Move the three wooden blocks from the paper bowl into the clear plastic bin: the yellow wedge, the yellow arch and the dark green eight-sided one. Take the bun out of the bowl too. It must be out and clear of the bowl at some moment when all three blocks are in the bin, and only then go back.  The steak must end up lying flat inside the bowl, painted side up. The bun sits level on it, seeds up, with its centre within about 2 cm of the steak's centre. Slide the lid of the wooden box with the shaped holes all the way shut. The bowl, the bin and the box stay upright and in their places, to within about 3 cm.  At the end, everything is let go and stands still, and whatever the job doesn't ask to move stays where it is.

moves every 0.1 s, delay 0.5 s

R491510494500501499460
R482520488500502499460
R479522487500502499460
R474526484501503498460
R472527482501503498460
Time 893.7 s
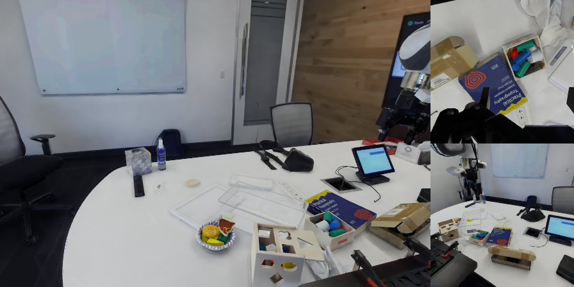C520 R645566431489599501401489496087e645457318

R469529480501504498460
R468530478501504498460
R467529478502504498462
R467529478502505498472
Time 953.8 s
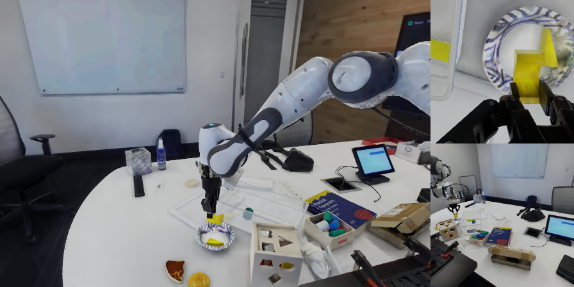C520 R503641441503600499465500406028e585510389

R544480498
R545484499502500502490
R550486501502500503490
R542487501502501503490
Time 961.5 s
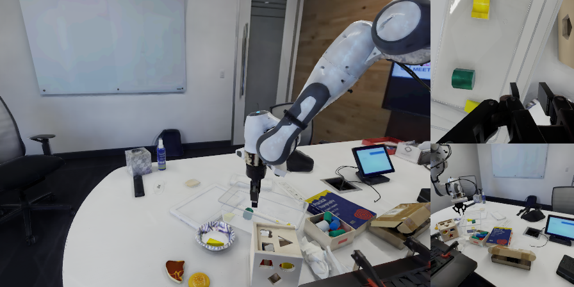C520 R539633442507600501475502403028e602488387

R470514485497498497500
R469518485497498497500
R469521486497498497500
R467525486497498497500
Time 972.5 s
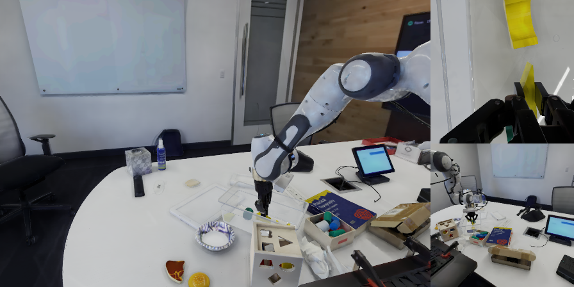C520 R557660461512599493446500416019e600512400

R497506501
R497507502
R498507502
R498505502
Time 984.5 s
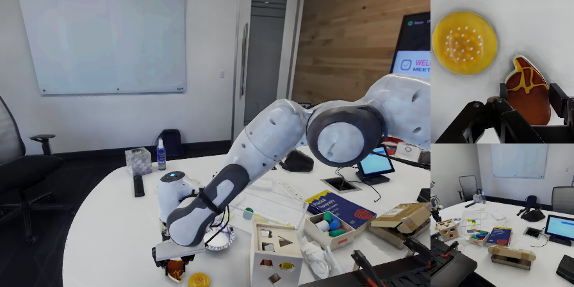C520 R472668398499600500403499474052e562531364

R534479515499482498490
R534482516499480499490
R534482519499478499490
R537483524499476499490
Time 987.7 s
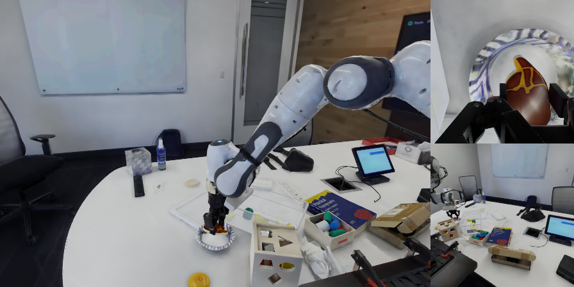C520 R506657434501600499441500419052e579514385

hold
hold
hold
hold
hold
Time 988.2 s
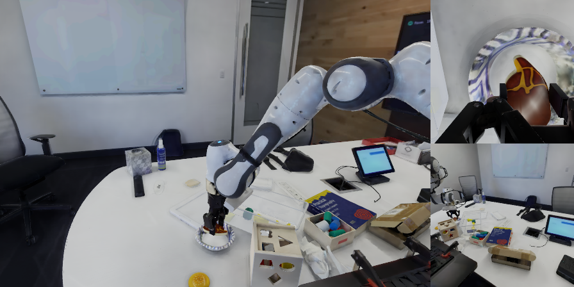C520 R505657434501600500442500419052e579515386

R502506498
R504513497
R504519498
R502521499
R500518501
R498515503
R498513504
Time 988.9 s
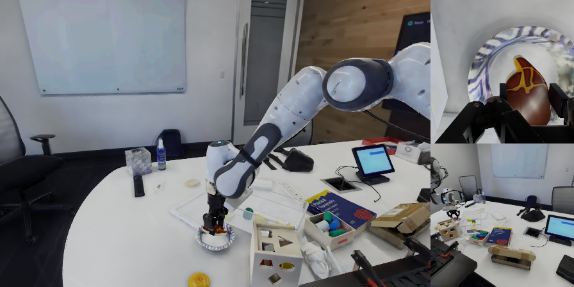C520 R506658434501600499442500418052e579516386

R498511504
R498511504
R498508504
R498506504
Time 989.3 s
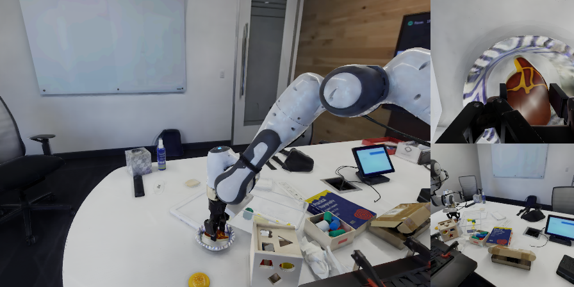C520 R507664433502600498442499418052e579519386

R498503504
R498502504
R499501504
R499501504
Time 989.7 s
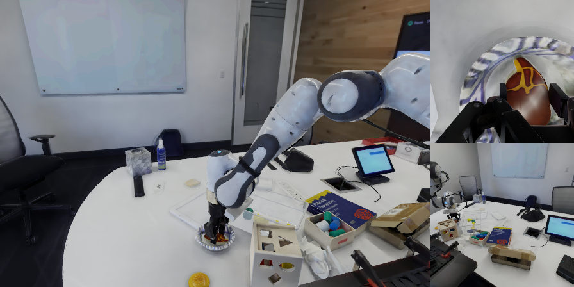C520 R507666433502600498442499419052e578521387

R500502503
R500504503
R499506503
R499505502
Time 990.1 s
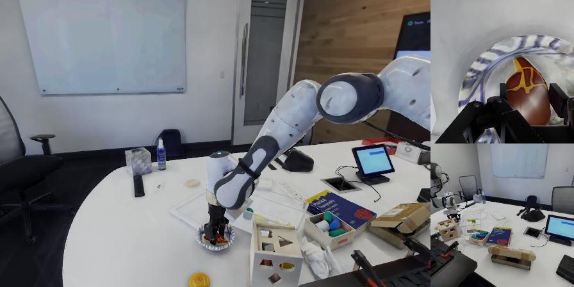C520 R506667433501600498442499419052e578523387

R498503501
R498502501
hold
R499500501501500500514
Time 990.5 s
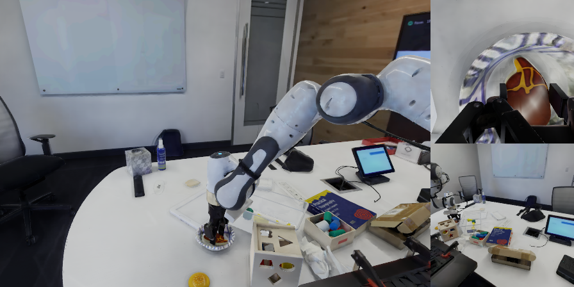C520 R506668434501600499442499419052e578523387

R500500500501500500509
R500500500500500500509
hold
hold
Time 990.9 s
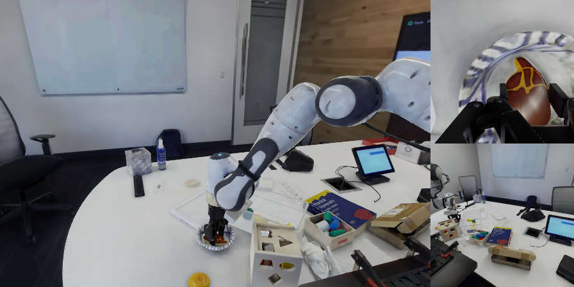C520 R506669434500600499442499418052e578524387

hold
hold
hold
hold
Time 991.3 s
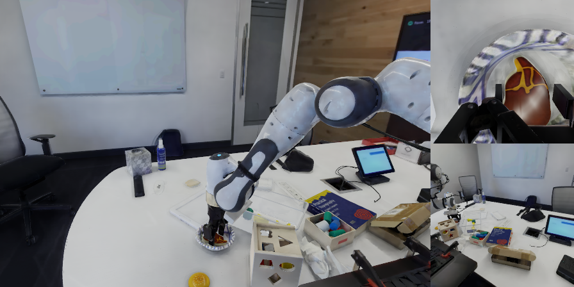C520 R506669434501600500443500418061e577524387

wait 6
R504490496
R507480493
R503465483
R500451473
R495450461
R492455451
R493464446
R493475444500501499524
R493482444500501499524
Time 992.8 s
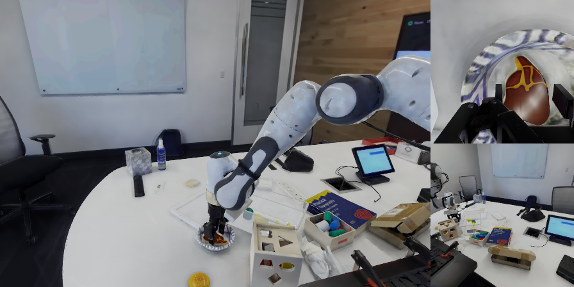C520 R505665434500600500443500418061e578520385

R492486447500501499521
R493492448500502500513
R493497450
R494501450
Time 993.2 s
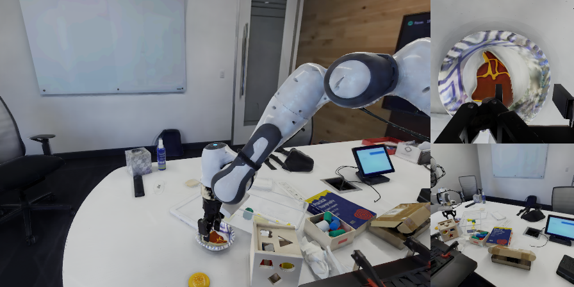C520 R500655422500600500444500417063e576511381

R496508455
R497513461501502500500
R498516469
R498517477
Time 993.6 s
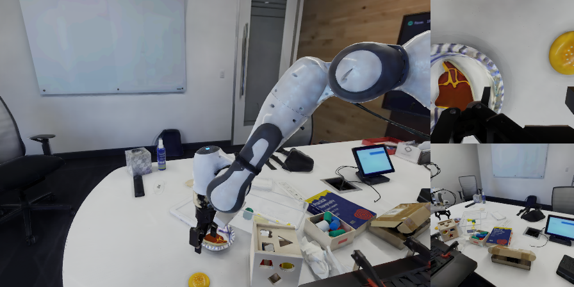C520 R495654407500600499445500416085e573508375

R500513486
R500513492
R500512497
R499512499
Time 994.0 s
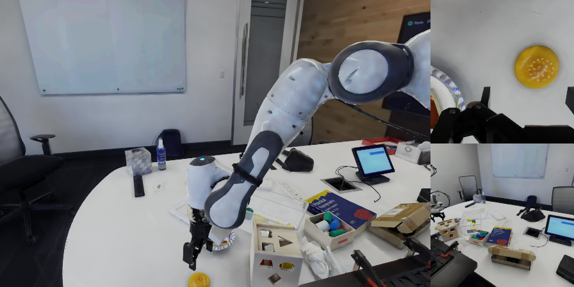C520 R493657394500600499445499416085e570509370

R498512499
R497512498
R496510498
R496507498
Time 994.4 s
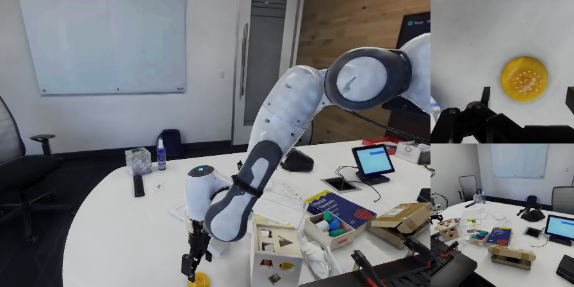C520 R493662390501600499445499416085e568511368

R496504499
R497502500
R497501500
R498501500
